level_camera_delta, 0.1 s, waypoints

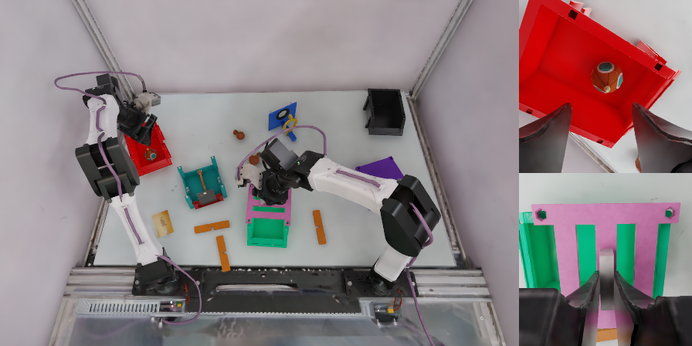R 3 854 397, -53 85 4, 7 -1 100, 12. L -421 856 636, 21 93 31, 82 0 -57, 56. Camera 968, -2 87 50, 100 3 0

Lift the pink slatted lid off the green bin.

R500485500500499499488 L500500499500500500501
